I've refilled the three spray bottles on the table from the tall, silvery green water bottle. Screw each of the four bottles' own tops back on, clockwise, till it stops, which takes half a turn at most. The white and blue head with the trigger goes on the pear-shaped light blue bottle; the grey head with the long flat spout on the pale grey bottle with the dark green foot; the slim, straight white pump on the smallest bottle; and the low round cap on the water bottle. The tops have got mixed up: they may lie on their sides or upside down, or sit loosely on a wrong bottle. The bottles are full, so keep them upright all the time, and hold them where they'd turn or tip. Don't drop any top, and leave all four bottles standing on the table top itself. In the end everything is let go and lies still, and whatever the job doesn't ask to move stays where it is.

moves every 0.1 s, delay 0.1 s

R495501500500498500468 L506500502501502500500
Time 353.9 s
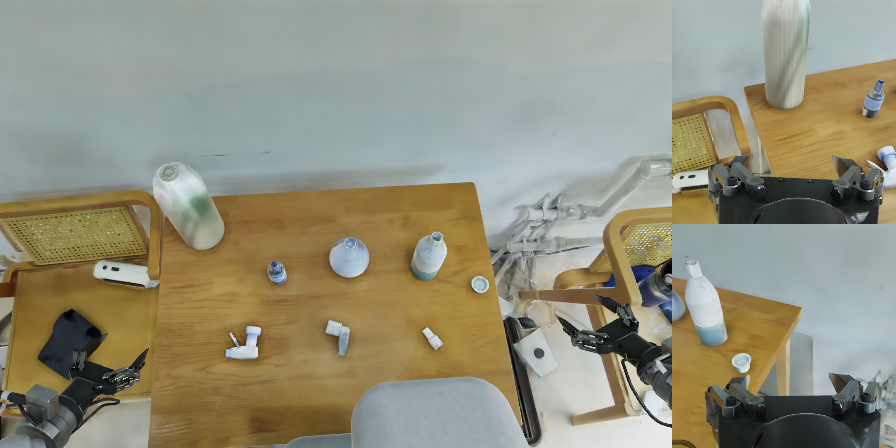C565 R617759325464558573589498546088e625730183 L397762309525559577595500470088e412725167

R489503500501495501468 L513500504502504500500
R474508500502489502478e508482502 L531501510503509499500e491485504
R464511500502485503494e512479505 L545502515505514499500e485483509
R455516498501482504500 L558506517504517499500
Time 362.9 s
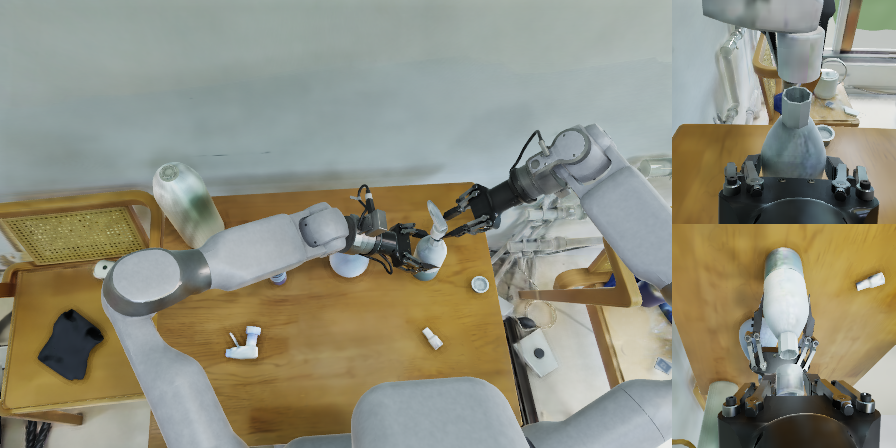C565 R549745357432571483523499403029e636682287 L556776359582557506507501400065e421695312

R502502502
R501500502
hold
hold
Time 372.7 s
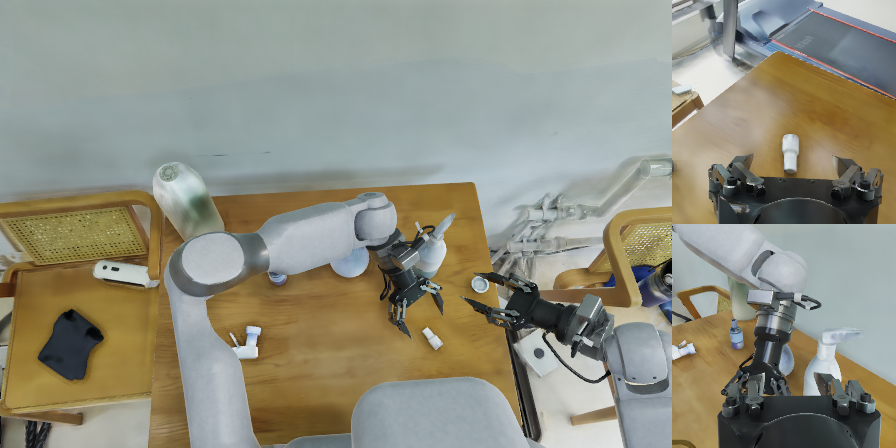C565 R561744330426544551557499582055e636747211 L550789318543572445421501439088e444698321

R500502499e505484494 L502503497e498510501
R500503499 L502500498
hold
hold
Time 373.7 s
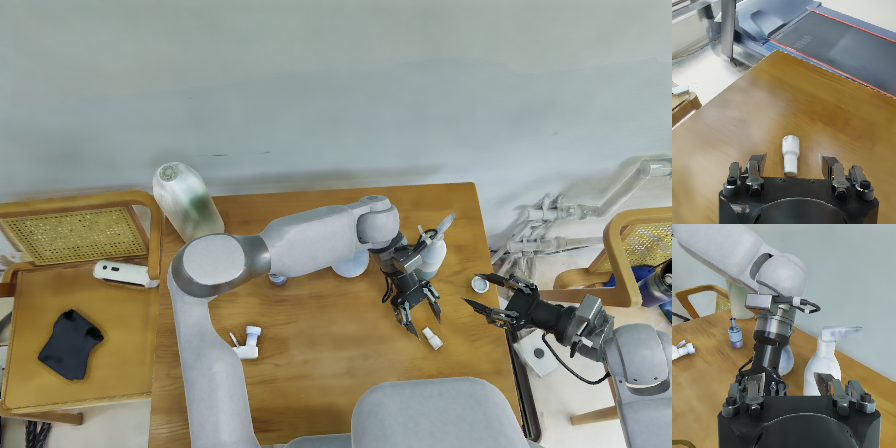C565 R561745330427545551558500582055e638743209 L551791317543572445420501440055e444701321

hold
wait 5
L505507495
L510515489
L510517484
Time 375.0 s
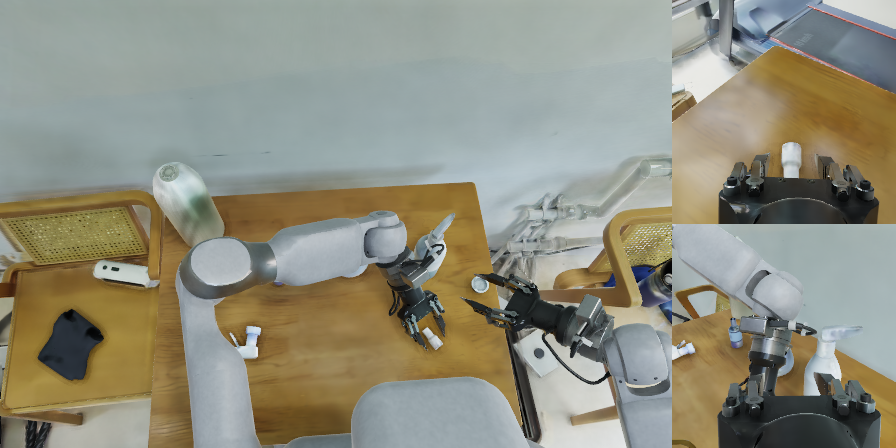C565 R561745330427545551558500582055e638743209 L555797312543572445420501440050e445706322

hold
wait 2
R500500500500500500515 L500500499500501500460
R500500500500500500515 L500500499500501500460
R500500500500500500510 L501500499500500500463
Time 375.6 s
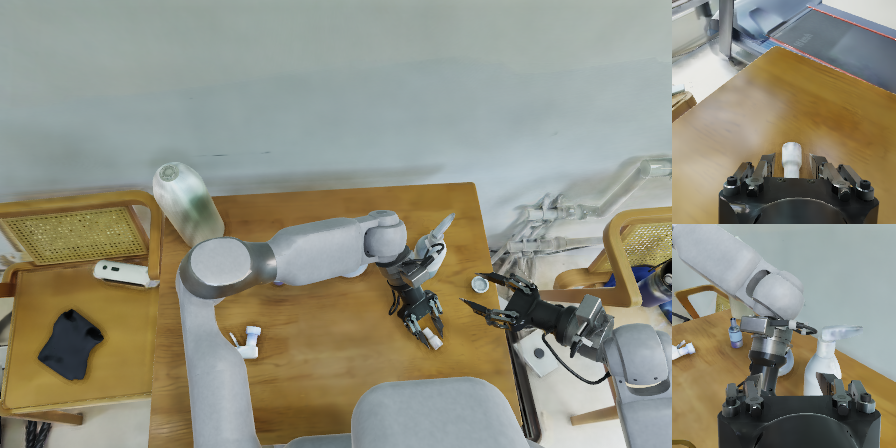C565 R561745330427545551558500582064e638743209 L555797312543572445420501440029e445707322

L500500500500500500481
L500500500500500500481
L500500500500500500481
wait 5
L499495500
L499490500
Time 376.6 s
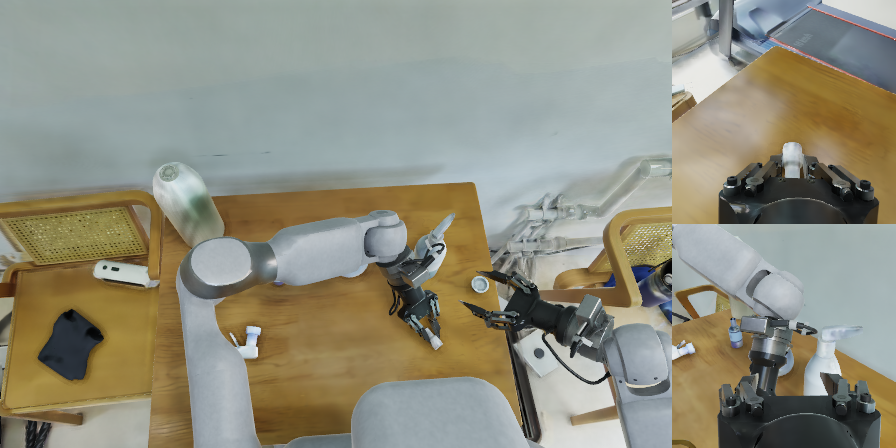C565 R561745330427545551558500582070e638743209 L555797312543572445420501440021e445706322

R498503501500500502500e504484493 L491483505505502501490
R495505501501500504500e504480491 L482479510509503501490
R491511502501499505500 L468478519515506503490e473475491
R487513504501499507500 L455481524521508504490e467471487
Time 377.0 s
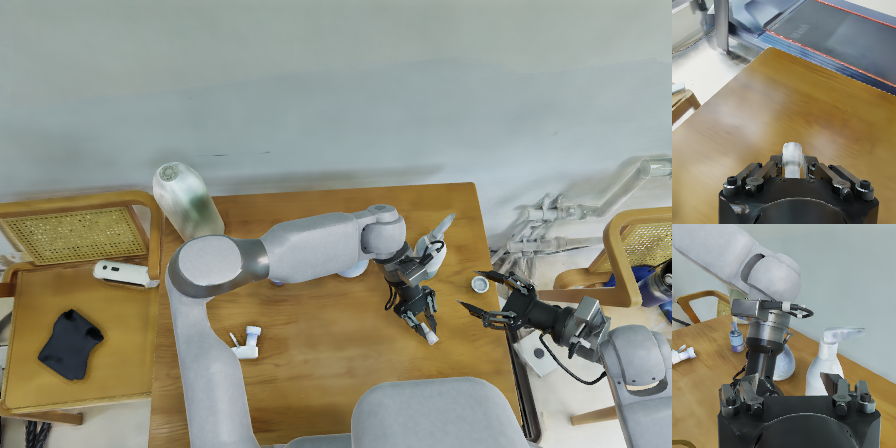C565 R559746330425542552557501582070e639739207 L550791315539577450418505444021e441699320

R482516506501499509500 L450481528524508504490
R479516507502499509500e506490505 L445483529526509505490
R473518508502498507500e511487512 L443485530526509505490
R469521507502497505500 L442485529526508505490
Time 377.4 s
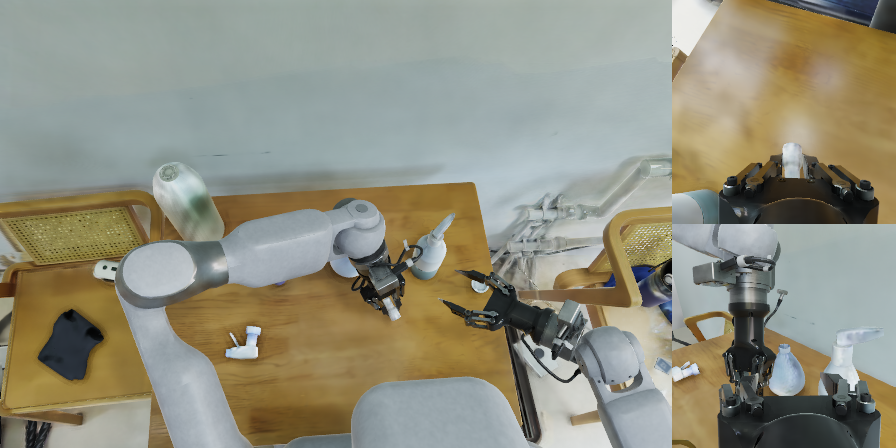C565 R551751333420531551555505583070e640737209 L528785328527593477411516458021e427686312

R463520508503497504500 L444485529526506505490
R458521509502497502500 L447484528525505505490
R452521506502497500500 L452485525523504505490
R450521505503497498500 L456487522521503505490
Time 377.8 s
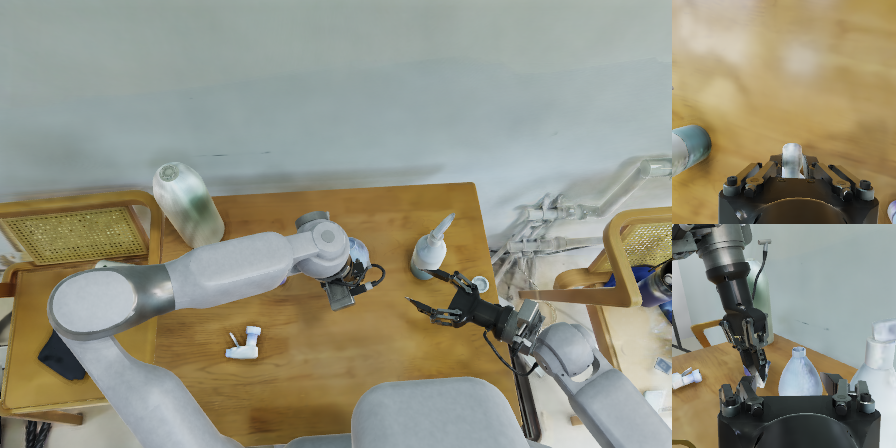C565 R535760337417525550552504585070e646733223 L505779341519598512406521474021e412676299

R447522502502496498500 L461489518518502505490
R447523501502496497500 L465490515516501505490e476501475
R439523505502497498500e464597523 L467490513516501506490e478502477
R435517507502497501500e454591525 L466490510516502506490
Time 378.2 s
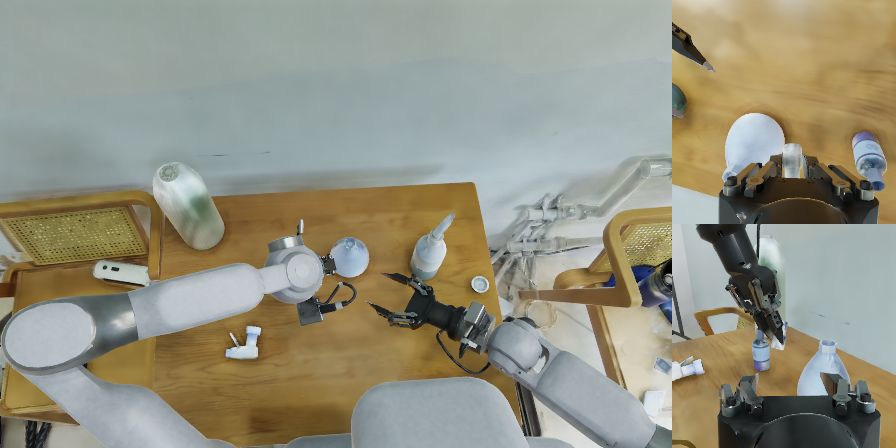C565 R514770337416528547549499587070e646740243 L489774350511592538403519482021e402674288

R439519512 L464490506517503508490
R440523514499498500500 L462490504518502509490
R445522516499497501500 L464493499516503510490
R450521519 L465496497514504509490
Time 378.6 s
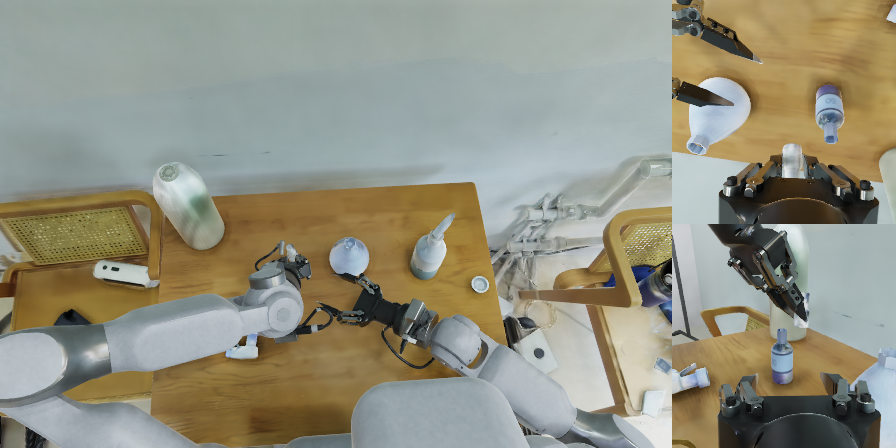C565 R488778341415527545546499589070e626769254 L474768355502579561401509490021e394675278

R463518517499499501500 L475502496510503506490
R474513513 L484508495505501504490
R486508509 L493507497
R492505504 L496506497
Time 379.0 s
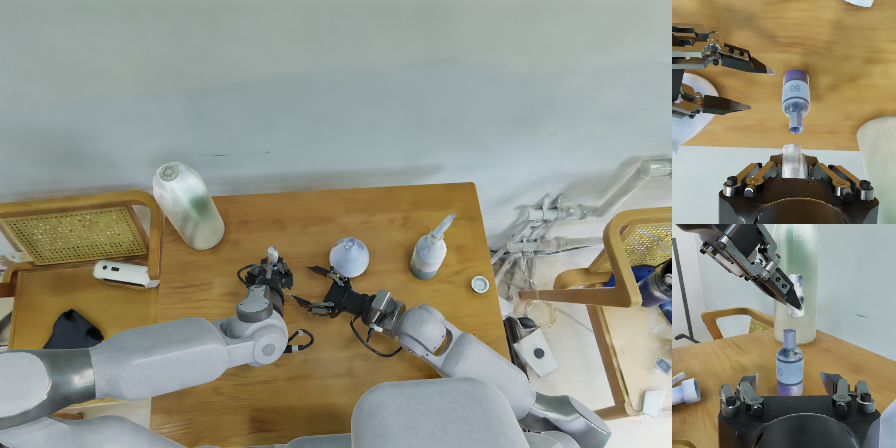C565 R474784346414526543545500589070e614778262 L465769354498570571400501495021e390677272

R497503503 L498502499
R498501502
hold
hold
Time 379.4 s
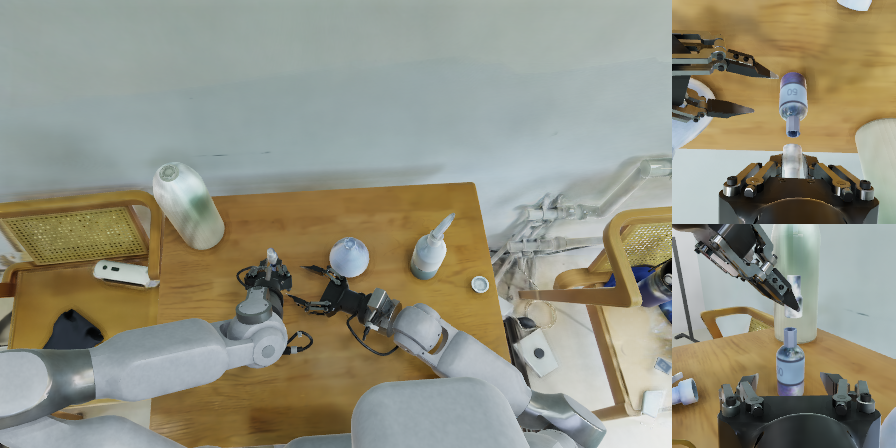C565 R473785347414526543545500589070e611779263 L465769354497571571400501495021e390677272

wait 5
R491504506
R481508511
R477510514
R478510515500499500500
R481509513
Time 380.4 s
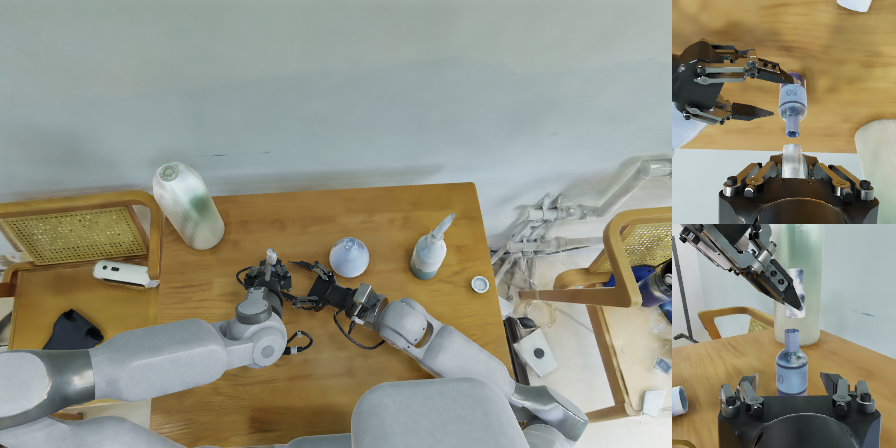C565 R465787351413526543544500590070e605782267 L465769354497571571400501495021e389677272

R484508511
R491504506
R498501502
hold
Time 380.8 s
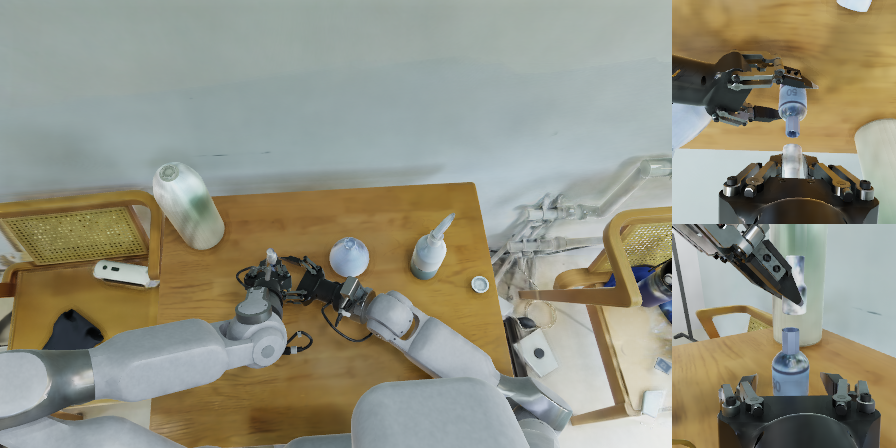C565 R460790354413526542544500590070e599783271 L465769354497571571400501495021e389677272

hold
hold
R500500500500500500460
R500500500500500500460
R500500500500500500460
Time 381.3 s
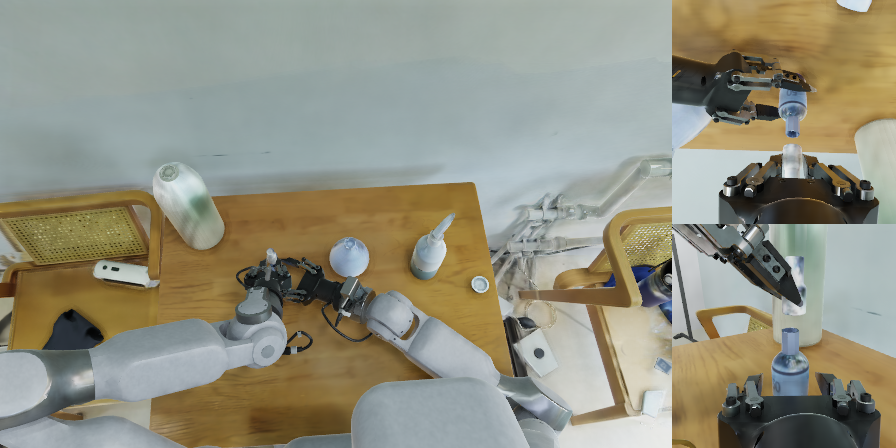C565 R460790354413526543544500590049e599783271 L465769354497571571400501495021e389677272

R500500500500500500461
R500500500500500500463
R500500500500500500463
R500500500500500500463
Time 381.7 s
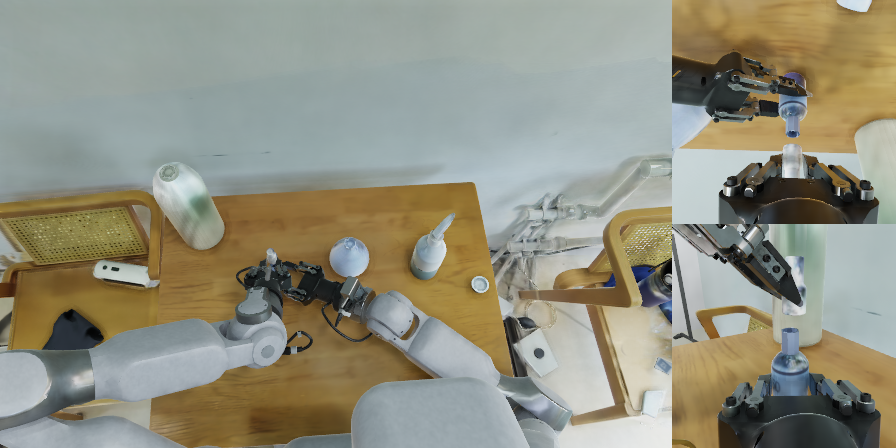C565 R460790354413526543544500590038e599783271 L465769354497571571400501495021e389677272

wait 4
L500503499501500500490
L500505498502500500490
L500508496501500501490
L500508496501500501490
L501509497
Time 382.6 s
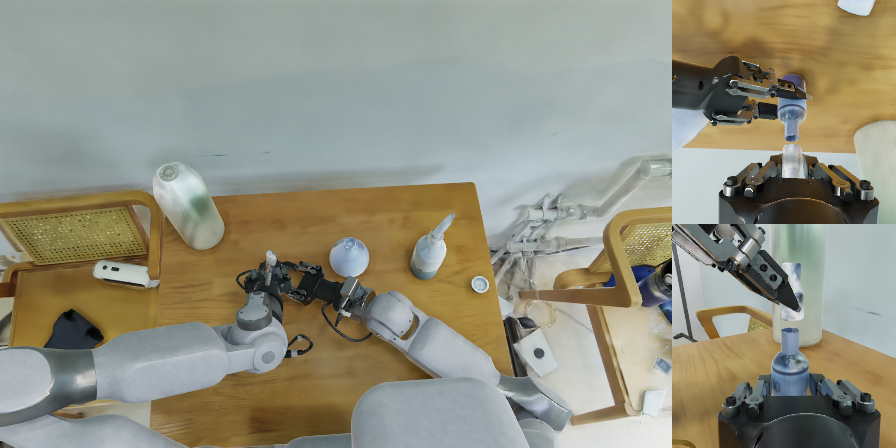C565 R460790354413526543544500590038e599783271 L464771353497569573400501494021e390678273

L500510498
L500508499
L500506500
L500504500
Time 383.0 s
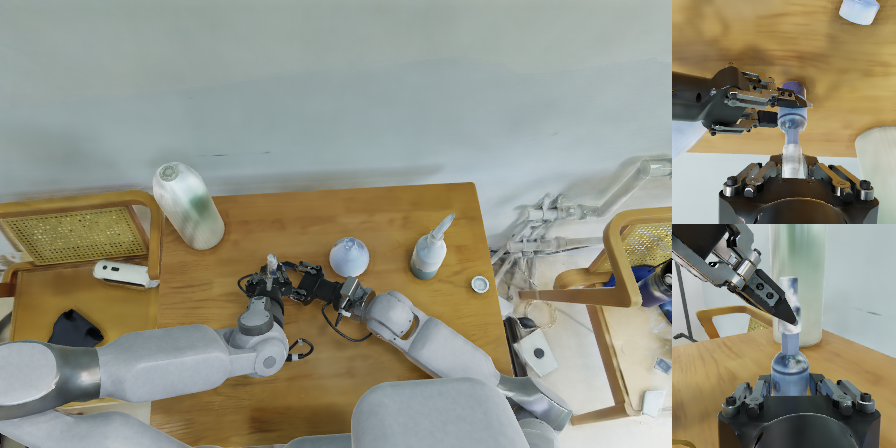C565 R460790354413526542544500590038e599783271 L465774353497568573400501495021e390679274

L500502500
hold
hold
L500504501
L500509501
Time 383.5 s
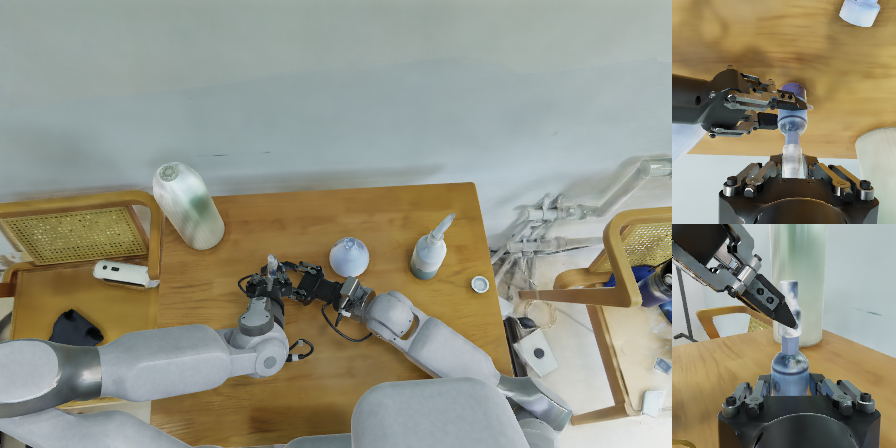C565 R460790354413526542544500590038e599783271 L465775353497568573400501495021e390679275

L500511501
L500511501
L500507501
L500504501500502500490
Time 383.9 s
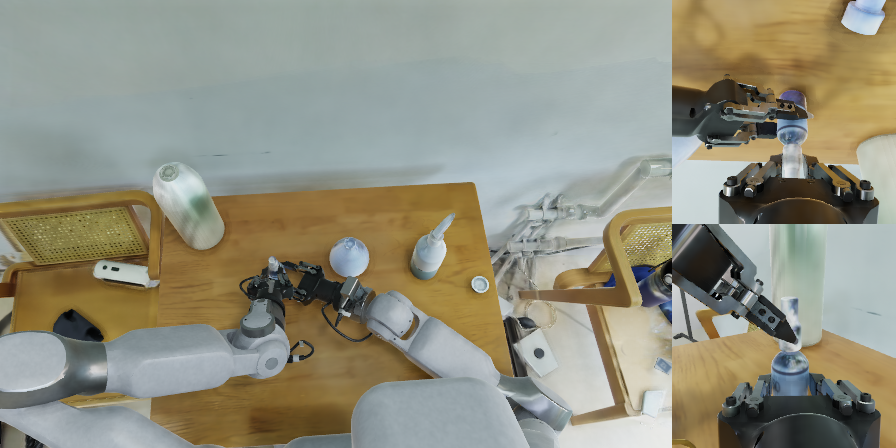C565 R460790354413526543544500590038e599783271 L465778353497568573400501495021e391681277

L499505500500504500490
R499500498 L499505499499507500490
R498500497 L498504498498510501490
R498500497 L498504498499514500490
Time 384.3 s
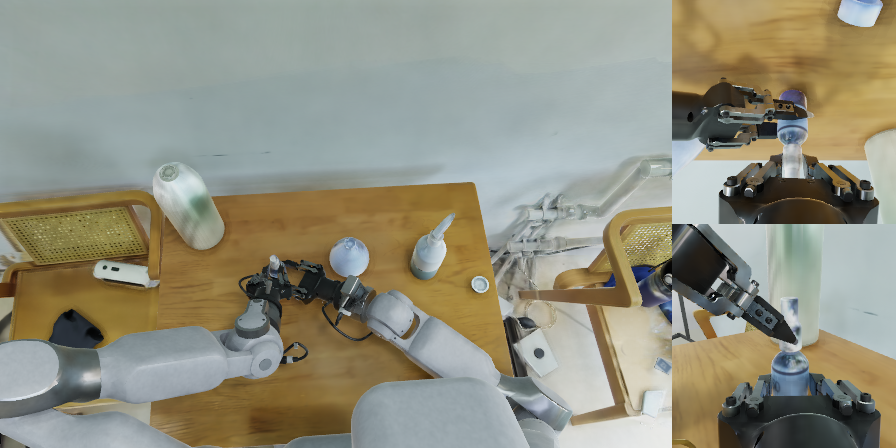C565 R460790355414526543545499589038e599783271 L465778354503567574400500503021e388682272

R498500497 L497503498499517500490
R498500496 L497503497498518500490
R498500496 L496503498499518500490
R498500497 L496503498499517500490
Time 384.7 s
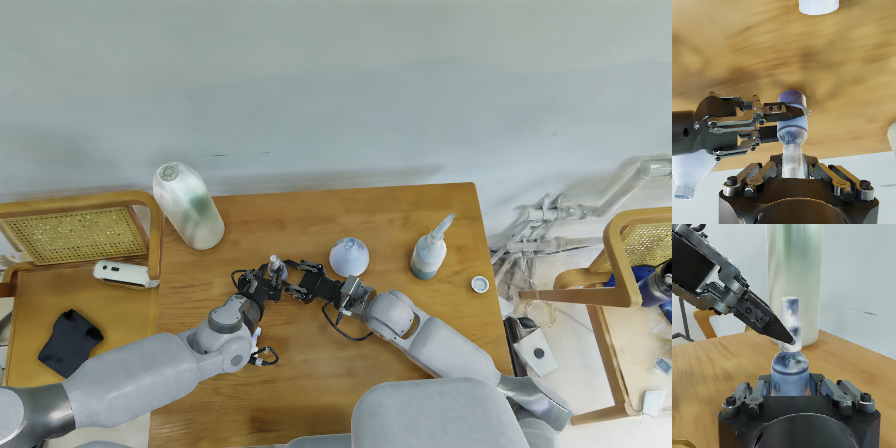C565 R460790355414526543545499589038e600783271 L466778354522568571405499530021e381686256

R498500497 L497504498499516500490
R498500497 L497504499499515500490
R498500498 L497503499498515500490
R498500498 L497503499498515500490
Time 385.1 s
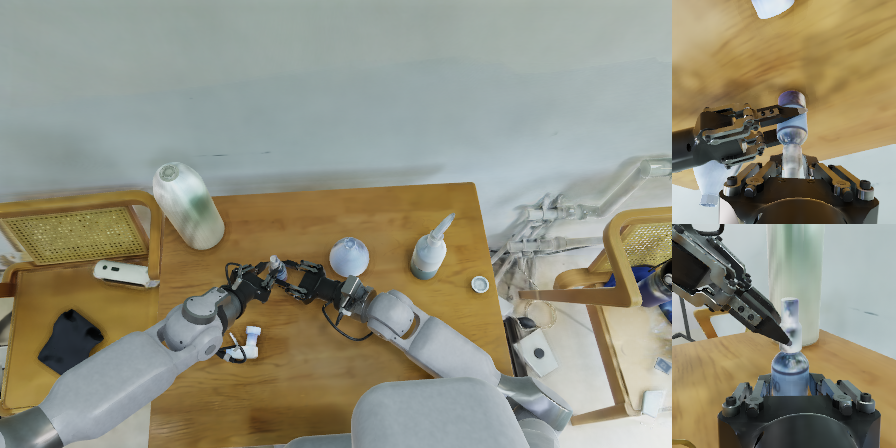C565 R460790355414526543545499590038e600783271 L466778353538568563415499553021e378691246

R498500498 L497503499499515500490
R498500498 L497503499499516500490
R499500498 L498503500499517500490
L498504500500518500490
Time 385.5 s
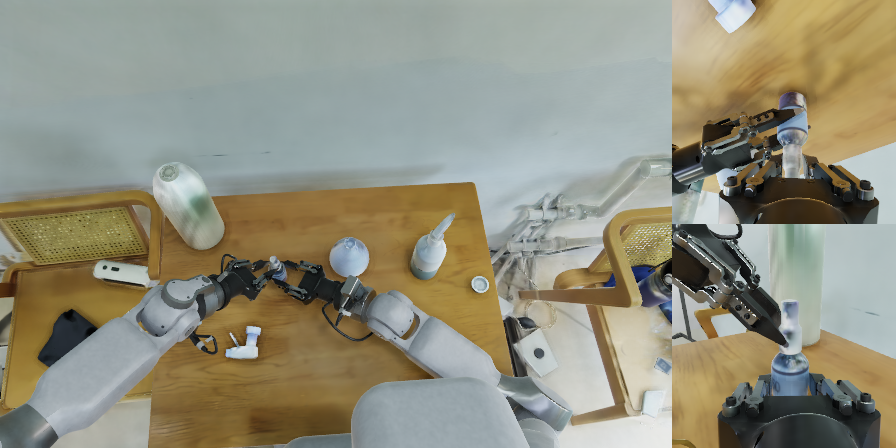C565 R460790355413526543544499590038e600783271 L466779353552568551430499572021e378690246

L498504500500519500490
L498504500499519501490
L498504500499519501490
L498503500499519501490
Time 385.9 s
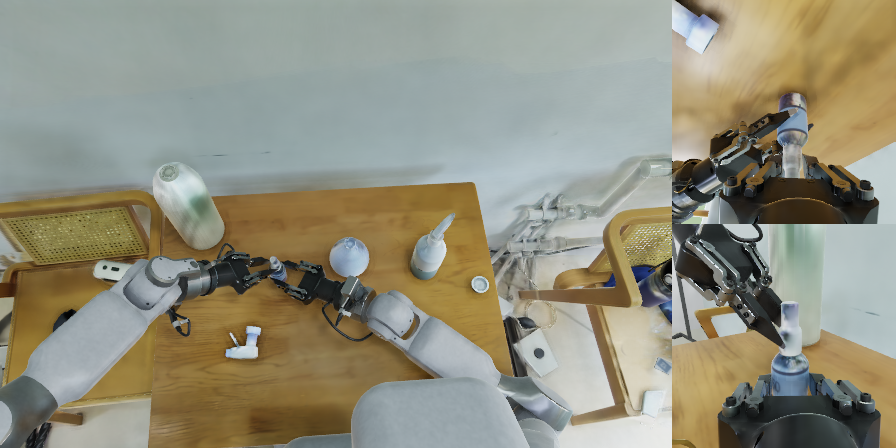C565 R460790355413526543544499590038e600783271 L466779352565568535453499588021e381684254

L498504500499519501490
L499504501500519501490
L499505501500519501490
L499505501499519501490
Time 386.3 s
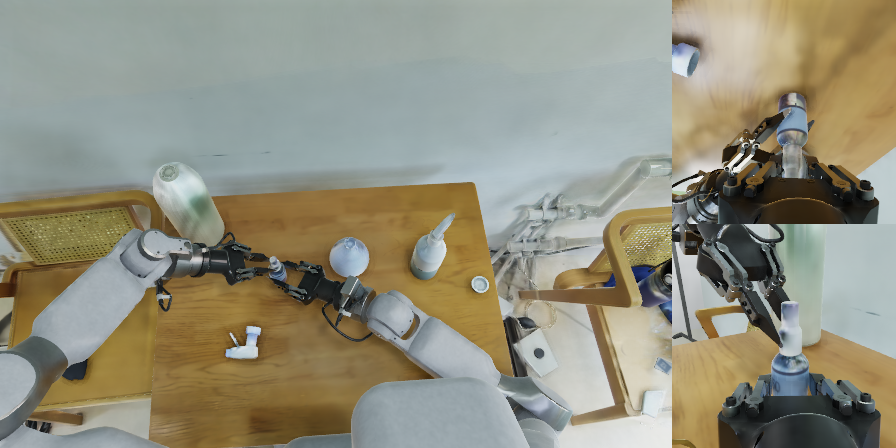C565 R460790355413526543544499590038e600783271 L466779352572568515480499598021e386681267

L499505501499519501490
L499505501500518501490e516505531
L499506501500518501490
L499505500499511501490
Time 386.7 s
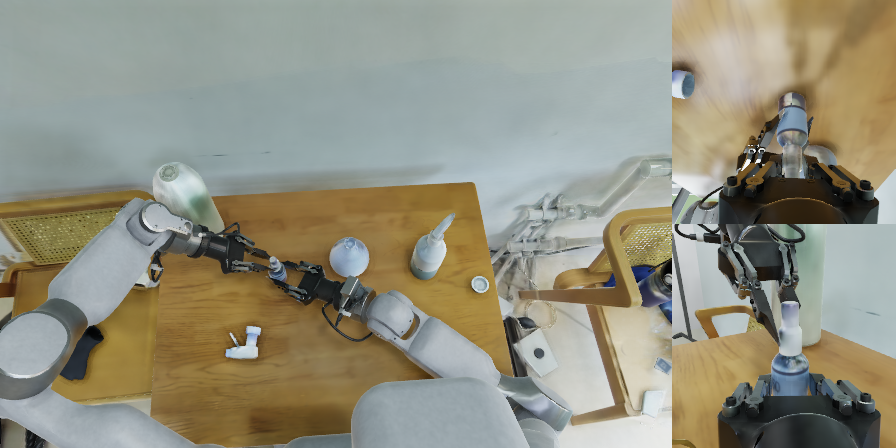C565 R460790355413526543544499590038e600783271 L465779352573568495508498600021e392681280

L499506501499503502490
L499505500
L500504500
L500500500500500500490
hold
L500500500
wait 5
L499498499500500500531
L498497499500500500531
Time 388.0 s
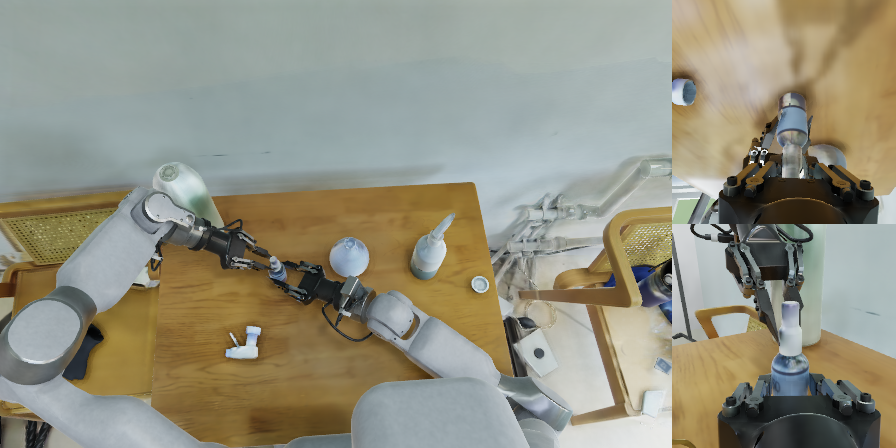C565 R460790354413526543544500590038e600783271 L465779352573568490515499599023e395682284

L498498499500500500525
R502500503 L499499500500500500508
R502500503 L499499500500495500500
R501500503 L500499500500490500500
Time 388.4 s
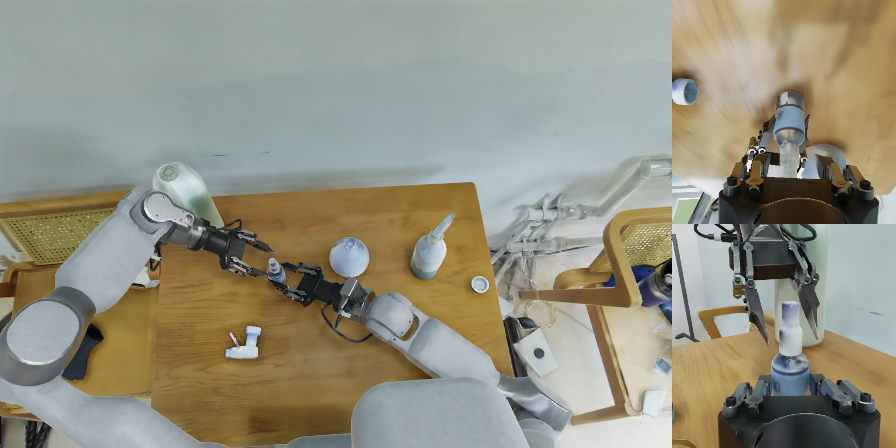C565 R459790354413526542543500590038e599783271 L465779352573568491514499599050e394681282

R501500503 L500499498500481500500
R501500502 L501498497499474500500
R501500502 L502498493499471499500
L504497493500469499500
